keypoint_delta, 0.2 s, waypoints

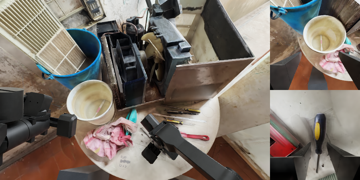R 111 698 61, 2 100 -2, -68 0 -73, 35. L -253 434 130, 10 84 54, 98 0 -19, 85. Camera 728, 0 89 46, 100 0 0

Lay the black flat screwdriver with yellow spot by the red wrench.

R500505500503500503497500497 L500500500504500499496500500
